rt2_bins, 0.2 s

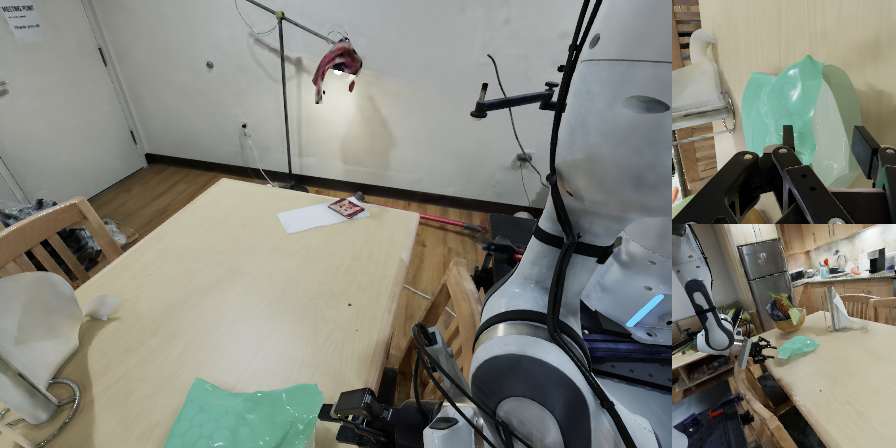R 445 329 88, 85 -9 -53, -52 5 -85, 47. Camera 384 535 596, 23 -78 -59, -96 -28 0

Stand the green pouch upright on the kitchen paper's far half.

0 128 128 128 128 128 128 120
